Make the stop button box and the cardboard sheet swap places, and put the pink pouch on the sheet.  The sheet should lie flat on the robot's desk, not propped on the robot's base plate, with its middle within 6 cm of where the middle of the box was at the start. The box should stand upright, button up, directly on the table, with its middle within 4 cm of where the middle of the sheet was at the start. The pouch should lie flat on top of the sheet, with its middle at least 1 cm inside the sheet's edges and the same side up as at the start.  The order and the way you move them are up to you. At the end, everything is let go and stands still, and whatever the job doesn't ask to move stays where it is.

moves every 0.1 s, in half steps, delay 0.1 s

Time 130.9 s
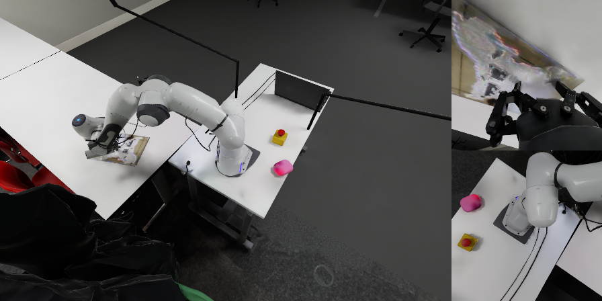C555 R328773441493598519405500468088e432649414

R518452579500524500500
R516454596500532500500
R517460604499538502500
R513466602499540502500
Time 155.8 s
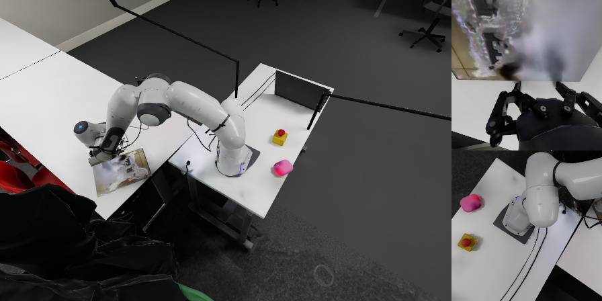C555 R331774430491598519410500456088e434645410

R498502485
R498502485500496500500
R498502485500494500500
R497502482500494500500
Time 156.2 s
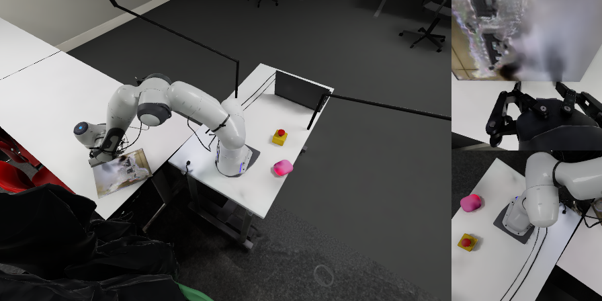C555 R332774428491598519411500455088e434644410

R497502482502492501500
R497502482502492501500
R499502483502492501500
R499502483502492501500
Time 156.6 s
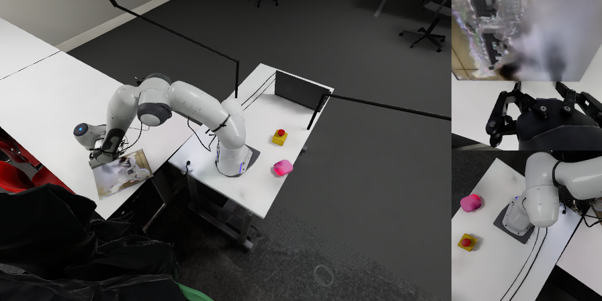C555 R332774426490598518412500452088e435643409

R498502485502492501500
R499502483502492501500
R499502483502492501500
R500500500500500500500
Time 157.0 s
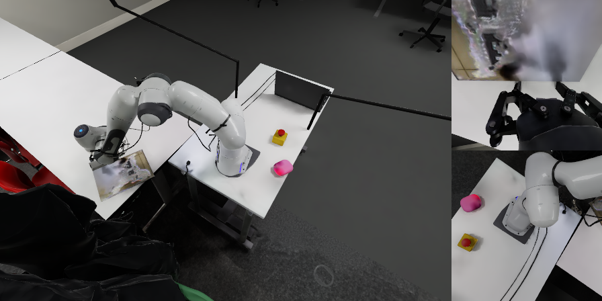C555 R333774424490598518413500450088e435643409

R500500500
hold
R498500503
R498500503
R497500501500500500500
R499500497
R500500493500496500500
R502500489
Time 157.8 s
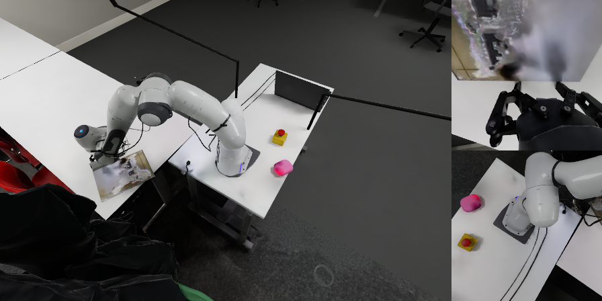C555 R334774423490598517414500449088e435642408

R501500487502494501500
R499500486502494501500
R499500486502494501500
R499500486502492501500
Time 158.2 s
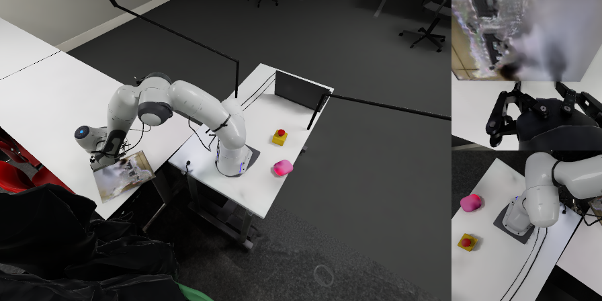C555 R334774421490598517415500448088e436642408

R499500486502492501500
R498500485502492501500
R498500485502492501500
R498500485502492501500
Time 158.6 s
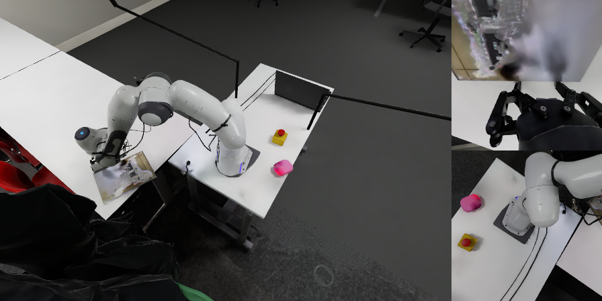C555 R335774419489598517416500446088e436641407

R498500485502490501500
R499500483502490501500
R500500484502490501500
R500500484502490501500
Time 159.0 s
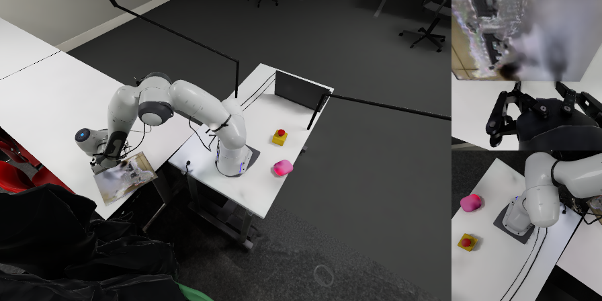C555 R336774416489598516418500443088e436640407

R500500484502490501500
R500500484502490501500
R501500482502490501500
R501500482502490501500
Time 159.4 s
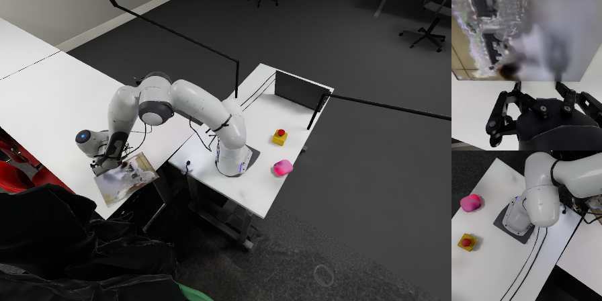C555 R337774414488598516420500440088e437639406

R501500482502490501500
R500500484502492501500
R500500484502492501500
R500500484502490501500
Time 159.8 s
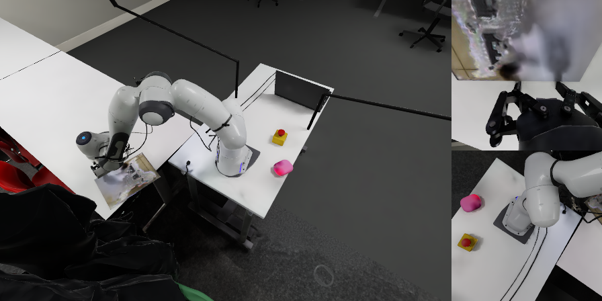C555 R338774411487598515423500437088e437638405

R500500484502490501500
R500500484502490501500
R502500485502490501500
R502500485502490501500
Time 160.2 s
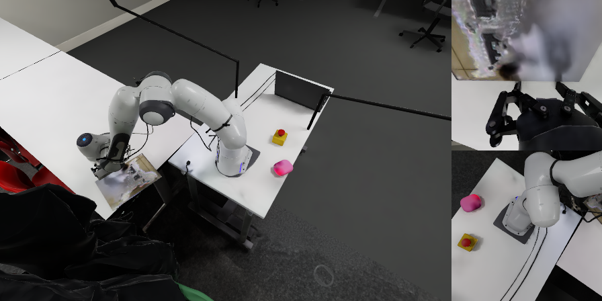C555 R339774408487598515425500434088e438638405

R502500485502490501500
R502500485502492501500
R502500485502492501500
R502500485503492502500
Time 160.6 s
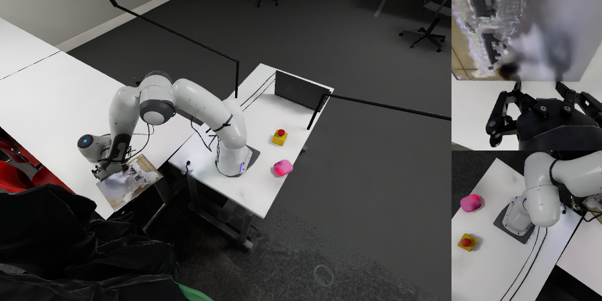C555 R341774405486598514428500431088e439637404

R502500485503490502500
R501500487502490501500
R501500487502490501500
R502500489502492501500
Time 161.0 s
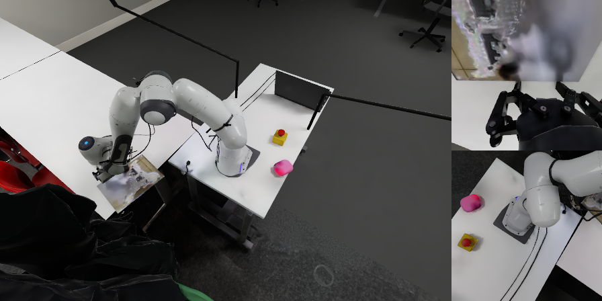C555 R342774403486598514430500428088e439636403

R503500488502492501500
R503500488502492501500
R499500490502492501500
R496500495502494501500
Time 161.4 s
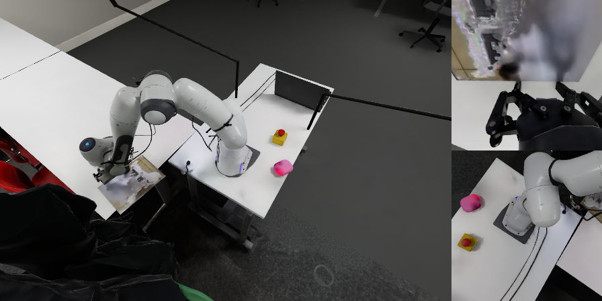C555 R344774400485598513433500426088e440635403

R493500500
R492500502
R491500504
R491500504
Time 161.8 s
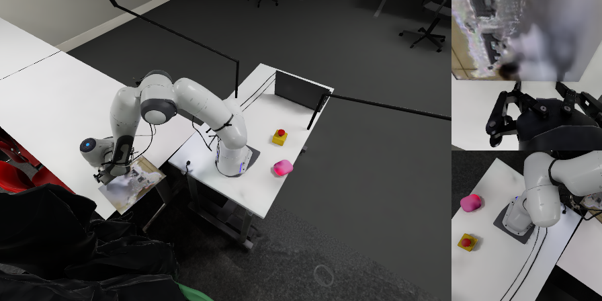C555 R344774400485598513434500425088e440635403

R491500504
R492500505
R492500505
R492500505
R492500505
R492500505
R492500505
R503460523500508500500
R515420542498514499500
R536412560497516498500
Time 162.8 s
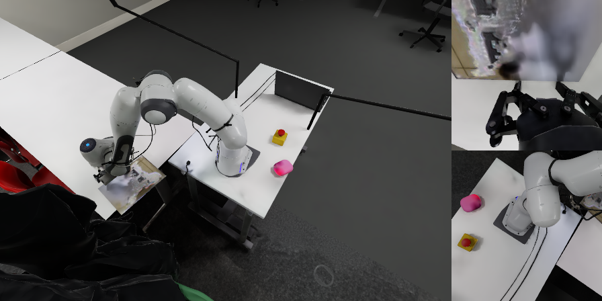C555 R344774400485598513434500425088e440634403

R560410571497518498500
R580422572495518497500
R576440553495514497500
R578446549495514497500
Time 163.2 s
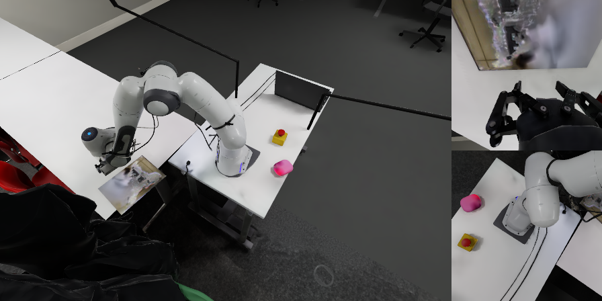C555 R348766410486598514429500429088e445627407

R578448549494514499500
R581446556493514500500
R565448547493512500500
R568446550495512501500
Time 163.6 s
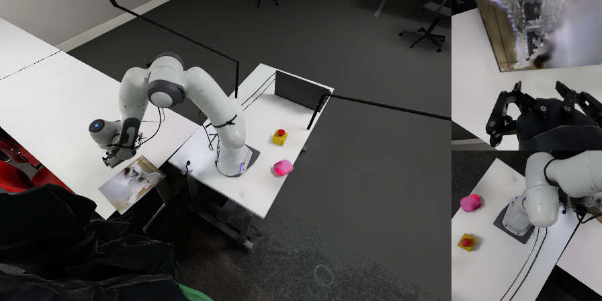C555 R358762418489598514426501433088e451621410

R569446551495512501500
R575444557493514503500
R564450546493512503500
R564448548493512503500
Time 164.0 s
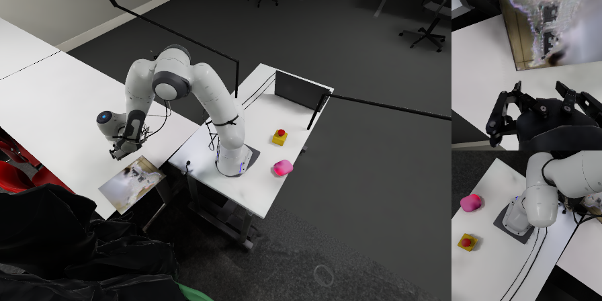C555 R366758426491599513422501437088e456616413

R568446550493512503500
R573446556493512503500
R561450546495512504500
R564450548495512504500
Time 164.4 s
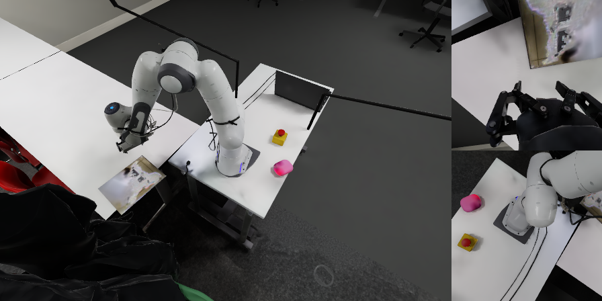C555 R374755434492599512420501440088e463611416

R567450548493512503500
R575448555493514503500
R561452546495512504500
R565452547496512502500
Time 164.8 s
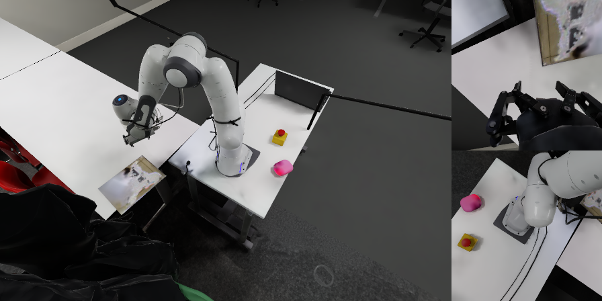C555 R383751442493599511417500444088e469608418

R570452547495512501500
R577450551495514501500
R566454542495512501500
R570454543495512501500
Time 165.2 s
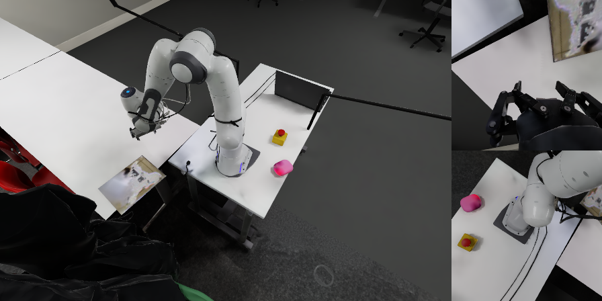C555 R391748450493599511414500448088e476605419

R575454543493512500500
R583454548493514500500
R570456538495512501500
R573456537495512501500
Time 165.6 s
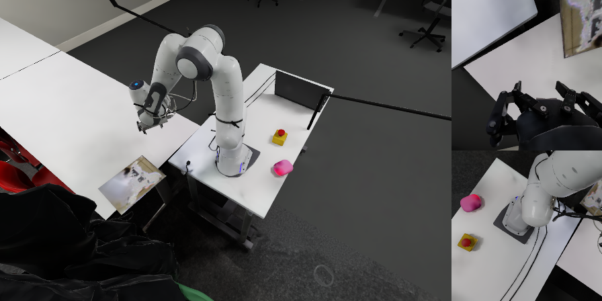C555 R400745458494599510412500453088e482602420

R576458537493514500500
R583456544493514500500
R570460535495512501500
R572460536495512501500
